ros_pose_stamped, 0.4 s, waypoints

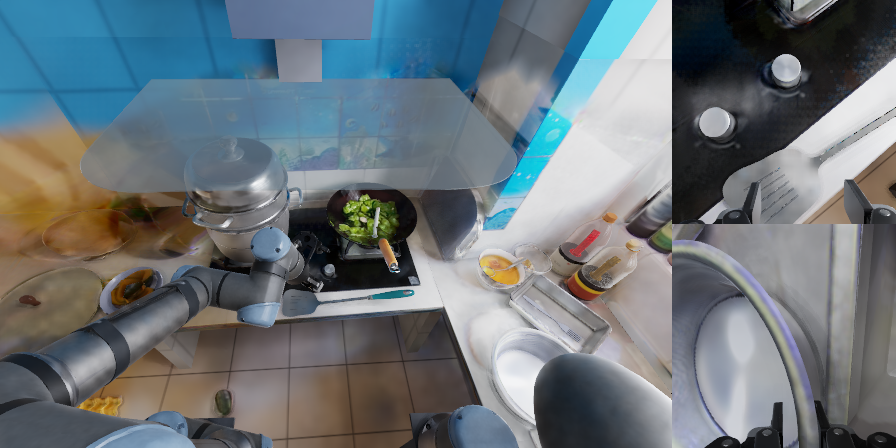R 37 -590 276, 55 5 -83, -83 -8 -55, 23. L 397 50 349, 28 -19 -94, -56 -83 0, 60. Camera -73 -4 1109, 68 -4 -73, -3 -100 3
right_pose: {position: {x: 0.0366, y: -0.5901, z: 0.2758}, orientation: {x: -0.710, y: 0.643, z: -0.195, w: 0.212}}
right_gripper: {position: 0.0228}
left_pose: {position: {x: 0.3968, y: 0.0499, z: 0.3485}, orientation: {x: 0.942, y: -0.287, z: 0.166, w: 0.052}}
left_gripper: {position: 0.0603}

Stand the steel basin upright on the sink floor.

right_pose: {position: {x: 0.0368, y: -0.5883, z: 0.2929}, orientation: {x: -0.711, y: 0.643, z: -0.191, w: 0.213}}
right_gripper: {position: 0.0003}
left_pose: {position: {x: 0.3963, y: 0.0503, z: 0.3490}, orientation: {x: 0.942, y: -0.287, z: 0.166, w: 0.052}}
left_gripper: {position: 0.0601}
